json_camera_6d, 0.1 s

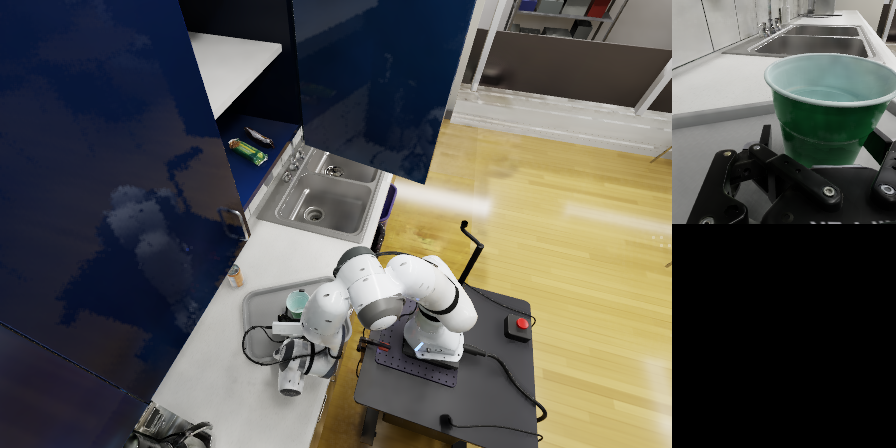R -146 330 1331, -1 -58 81, 100 0 1, 88. Camera 1287, 0 -64 -76
{"arm": {"position": [-0.146, 0.330, 1.331], "rotation": [0.004, -0.814, -0.581, 1.000, -0.003, 0.010], "gripper": 0.088}}

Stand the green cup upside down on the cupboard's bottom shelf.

{"arm": {"position": [-0.144, 0.328, 1.329], "rotation": [0.002, -0.818, -0.575, 1.000, -0.004, 0.010], "gripper": 0.088}}
